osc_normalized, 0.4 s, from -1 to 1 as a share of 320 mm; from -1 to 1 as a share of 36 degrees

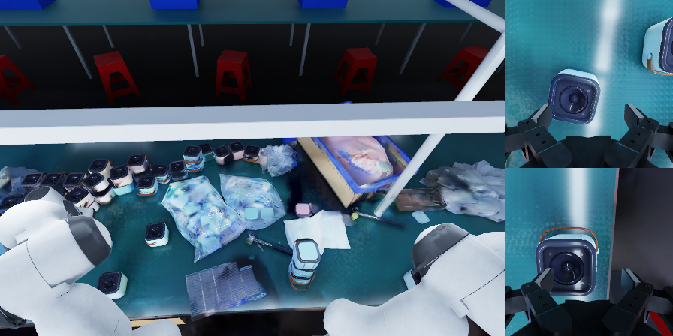R 197 -705 104, 2 -1 -100, -100 0 -2, 80. L 415 642 140, 0 0 -100, -99 -14 0, 85. Camera -61 11 1114, 65 -4 -76, -5 -100 1

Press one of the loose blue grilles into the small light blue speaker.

[-0.016, 0.030, 0.019, 0.000, 0.000, 0.000, -0.88, 0.000, 0.000, 0.000, 0.000, 0.000, 0.000, -1.00]
